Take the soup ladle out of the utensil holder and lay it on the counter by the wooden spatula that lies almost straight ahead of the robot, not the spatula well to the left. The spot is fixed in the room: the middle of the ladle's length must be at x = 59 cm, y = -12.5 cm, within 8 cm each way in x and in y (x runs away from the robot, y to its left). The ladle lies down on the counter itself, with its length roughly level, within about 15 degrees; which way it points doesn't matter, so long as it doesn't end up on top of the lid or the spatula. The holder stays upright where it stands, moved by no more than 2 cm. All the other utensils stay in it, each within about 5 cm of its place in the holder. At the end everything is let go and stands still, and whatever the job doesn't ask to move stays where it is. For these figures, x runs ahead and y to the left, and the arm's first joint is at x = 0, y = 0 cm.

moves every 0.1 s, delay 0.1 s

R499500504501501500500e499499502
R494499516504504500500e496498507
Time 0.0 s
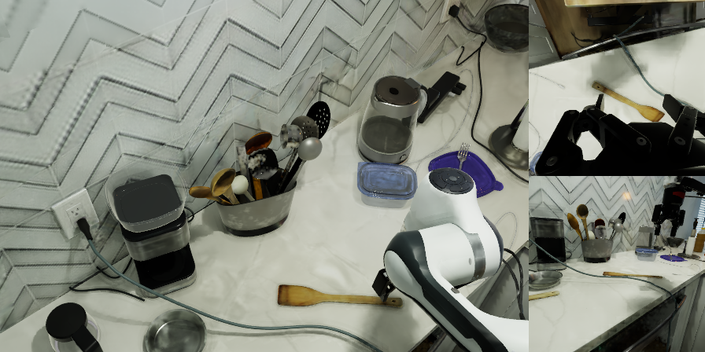C549 R568758393496600500410496458086e604685278

R488497535508508501500e492495516
R479495556513513502500e487493526
R471492574516518504500e481491537
R463489589519521506500e476490547
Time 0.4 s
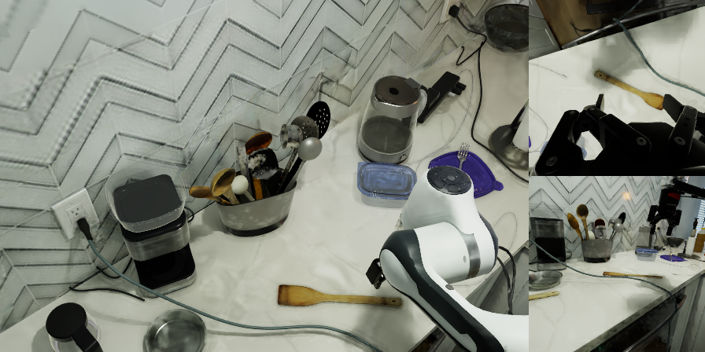C549 R565758402494599510406498465086e602685281

R457487598520523508500e472491554
R451485604521524511500e469493560
R447484604522524514500e467496563
R444484602522523517500e467500563
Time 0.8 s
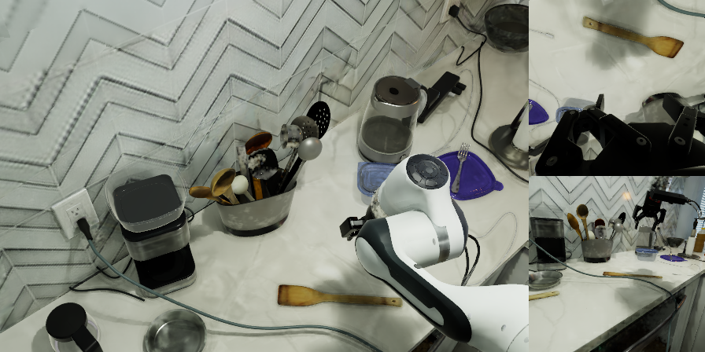C549 R553754429490594534401494486086e596682293

R444484594521521519500e468504561
R447484585519519520500e470507558
R451485574516517520500e473509552
R458486562513514518500e477510545
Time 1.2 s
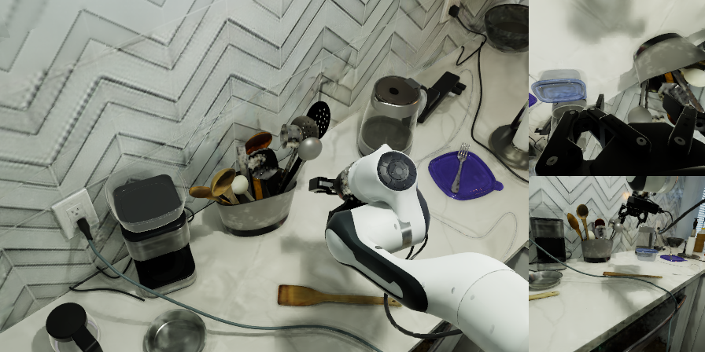C549 R537750455483581556403477504086e588683309

R467488549511511515500e481510536
R479490535508507511500e487508526
R489492522505504506500e493505516
R496492513502502503500
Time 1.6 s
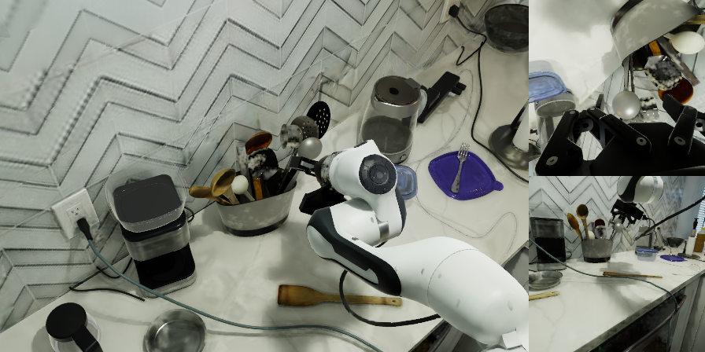C549 R528749467478572566408463510086e583685319

R498492508
R499492506
R500495504
R500496504
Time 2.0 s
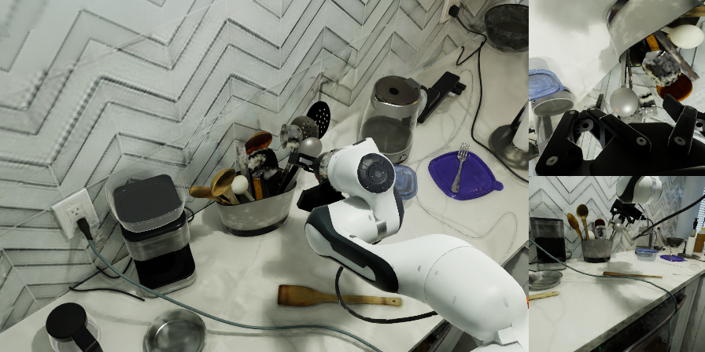C549 R527747469478570567408462510086e582686320

R500498503
R500499503
hold
hold
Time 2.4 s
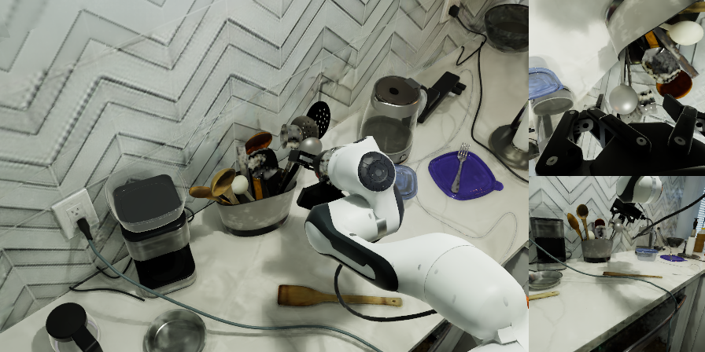C549 R527747470478570568409461510086e582686321

hold
hold
hold
hold
hold
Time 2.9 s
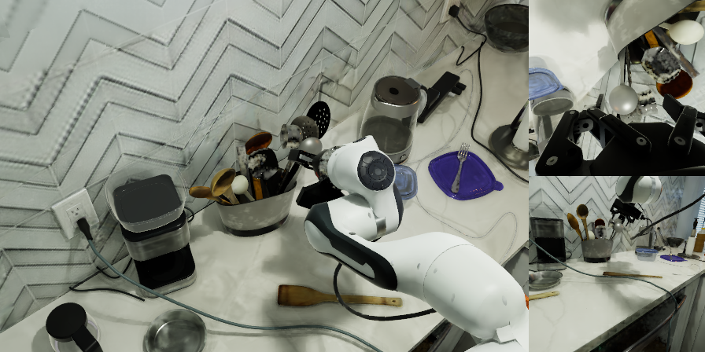C549 R527747470478570568409461511086e582686321

hold
R498509504502501500482
R496519509503502500482
R494529515505502500462
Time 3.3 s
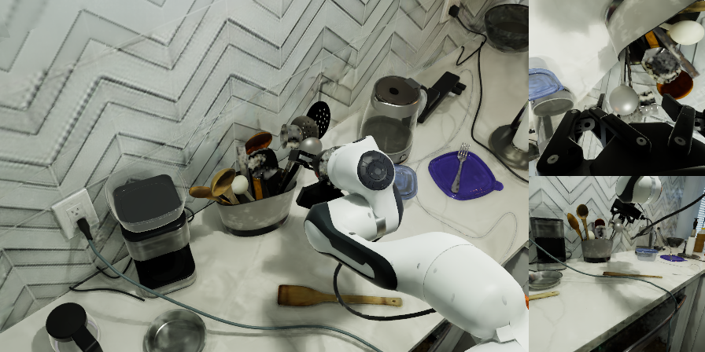C549 R527747471478570568409461511079e581686322

R492537520506502499472
R492539525506502499471
R492538527506502500480
R490530529505501500489
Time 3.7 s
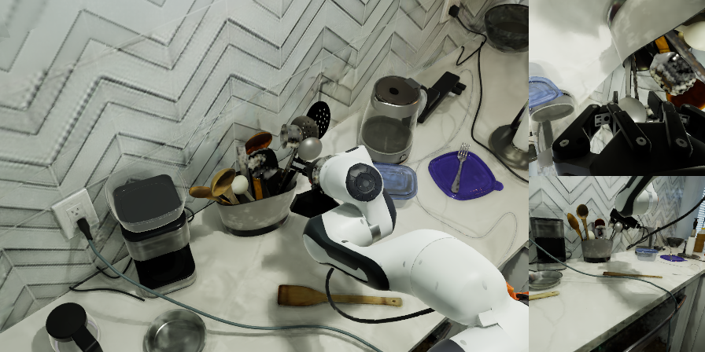C549 R526758475480569570409461512042e579689328

R488524529504500500500
R488516525504499500500
R489510521504499500500
R492505516503499500500
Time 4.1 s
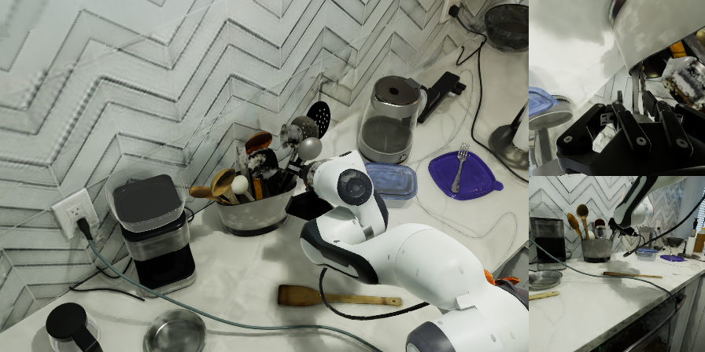C549 R524766482481568571409461513036e575693336

R494502511503499500500
R496499507503499500464
R497498504503500500464
R498498503503500500467
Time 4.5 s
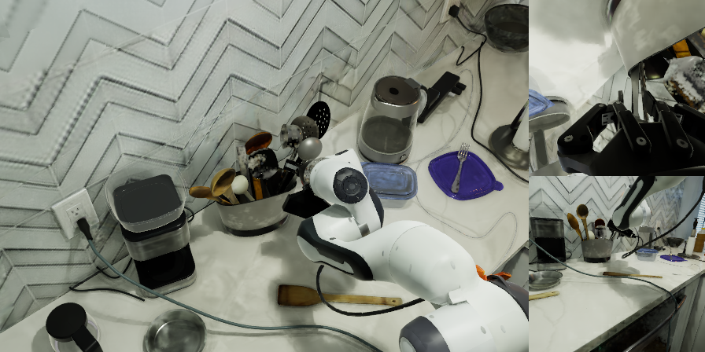C549 R523768485481568571409461512029e574695339

R498498502503499500476
R499500502502499500485
R501500501502500500489
R501500501501500500489
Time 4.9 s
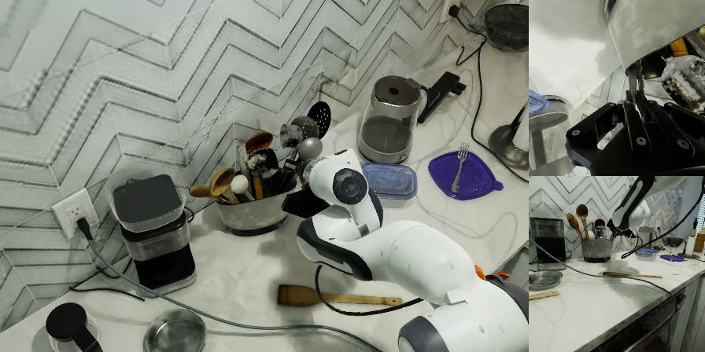C549 R522767485480566572409460512011e574695339

R500500500501500500489
hold
hold
hold
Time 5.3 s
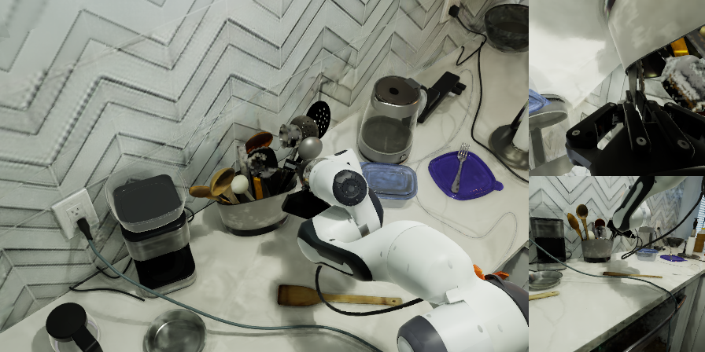C549 R522767486480566573409460511011e573695339

hold
R502487498502500497490
R502474497504501495490
R504455495506501492490
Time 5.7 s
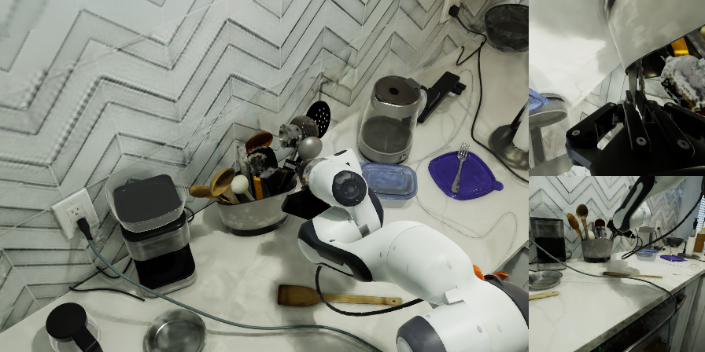C549 R522767486481565574408462510011e573695339

R505439493508502490490
R505430490508503490490
R506428488507503490490
R506429488505503490490
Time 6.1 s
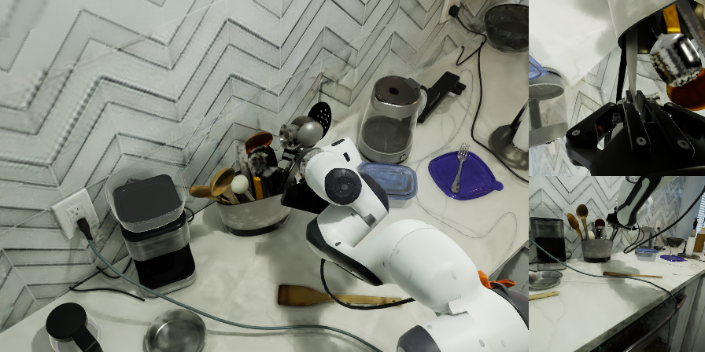C549 R522752485487559580405469507011e573692333

R507431488505503491490
R507435489504503492490
R507439489504503493490
R505458491502502494490
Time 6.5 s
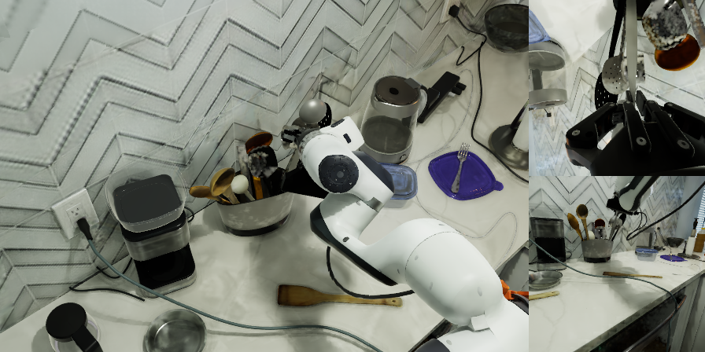C549 R524732483493554584403476507011e576689327

R503476493500502496490
R502490495499501497490
R501497496498501497490
R501498496498501497490
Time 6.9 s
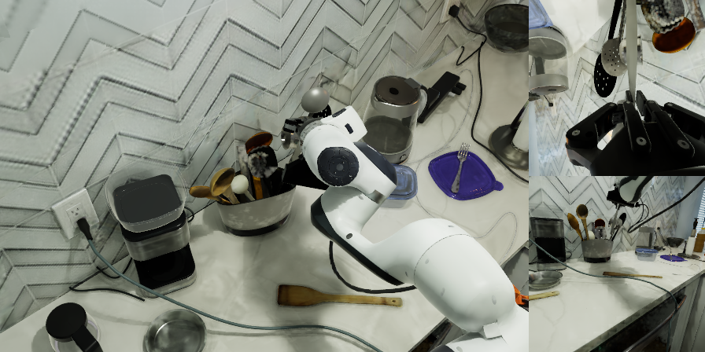C549 R525724482495552585403478508011e577688325

R501498496498501498490
R500496497
R500496497
R500497497
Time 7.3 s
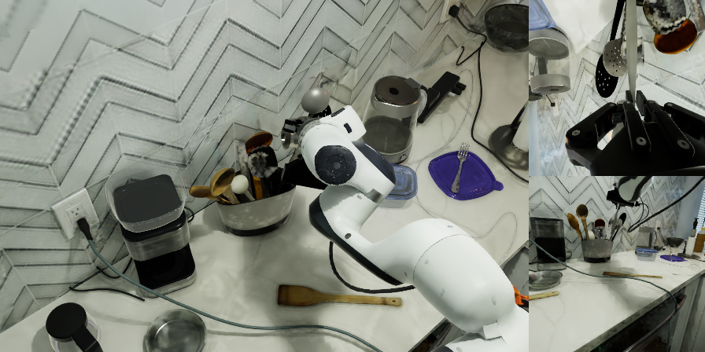C549 R525724482497553585402480509011e577688325

R500499498
R499500498
R499501499
R499502499
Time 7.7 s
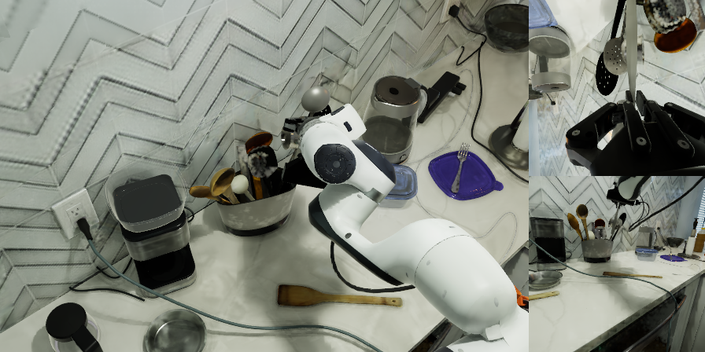C549 R525723482497553585402481509011e578687324

hold
hold
hold
hold
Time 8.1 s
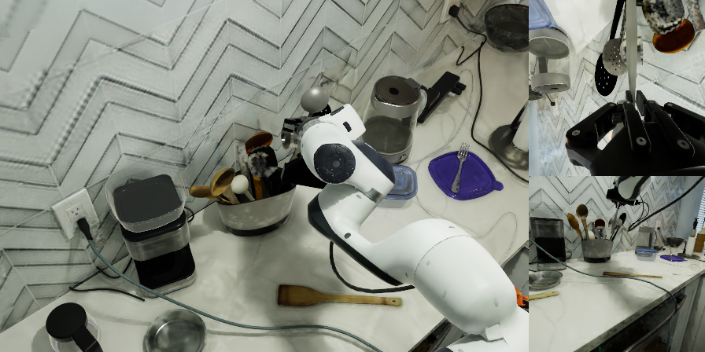C549 R525723481497553584402480509011e578687324

hold
hold
hold
hold
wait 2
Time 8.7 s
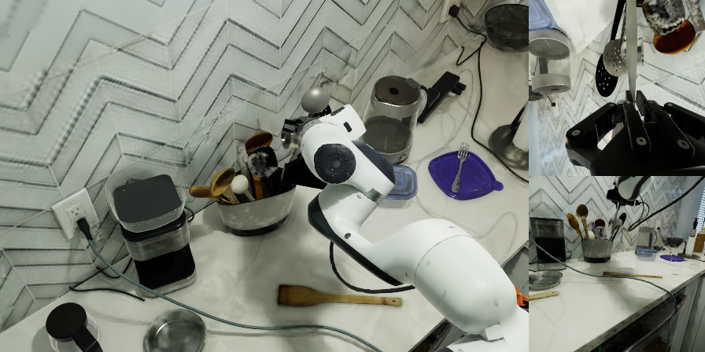C549 R525723481497554584402480509011e578687324

hold
R503501494498496497490
R507502487495493494490
R512506478492489491490
R517508470489486488490
R518512465487484486490
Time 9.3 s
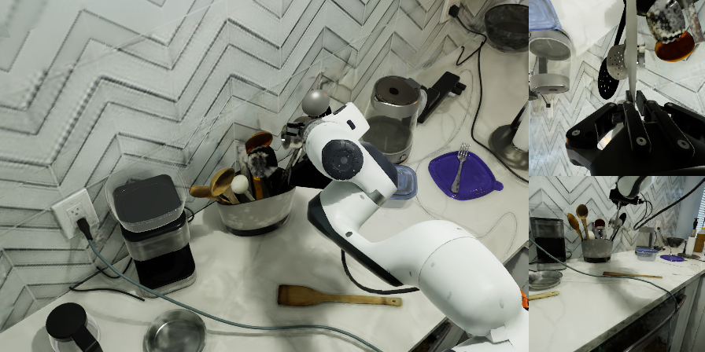C549 R526725479494558581401486503011e579687322

R518515462486483485490
R517519462486482485490
R516523464486482485490
R514526466487482485490
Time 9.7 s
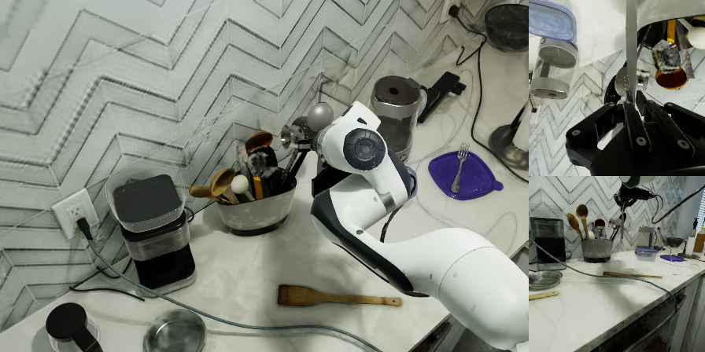C549 R531729469491570571401501486011e584684317

R513527468487483486490
R511529470486483486490
R510529472486483486490
R509530475486482486490
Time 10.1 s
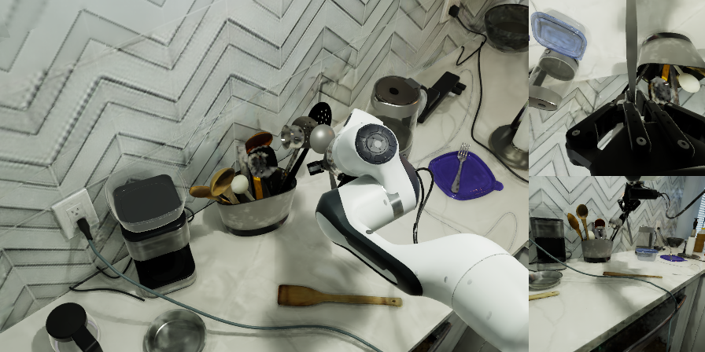C549 R536738460491581558406512468011e587684314

R508530477487483486490
R508531479487483486490
R509532481487483485490
R508533484487483485490
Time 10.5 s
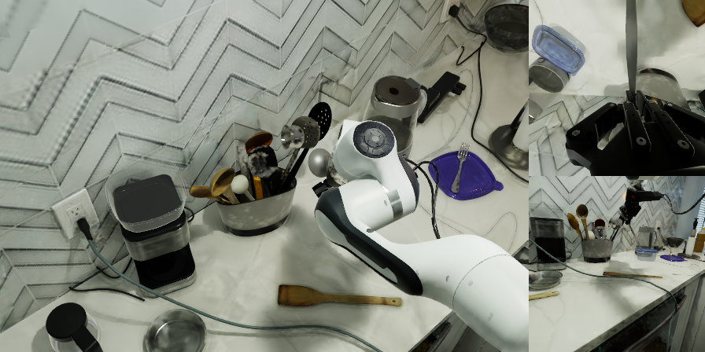C549 R538747452494590544417520449011e587683313

R508534487487484485490
R507535490487484485490
R506535493487484485490
R506535496487484485490
